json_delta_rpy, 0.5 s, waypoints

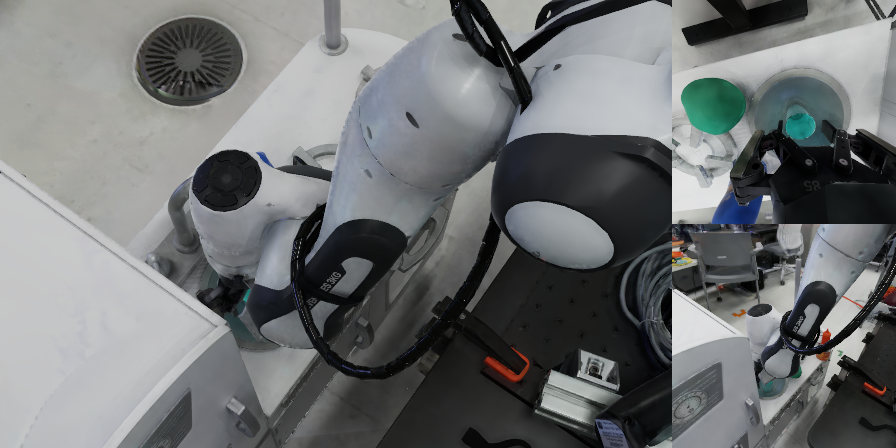R 598 190 -2, 2 0 -100, 14 99 1, 70. Camera 277 413 1077, 25 -31 -92, -78 -62 0

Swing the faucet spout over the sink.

{"arm": {"position": {"x": 3.5, "y": -8.9, "z": 169.9}, "rotation": {"roll": -0.3, "pitch": 0.9, "yaw": 32.4}}}
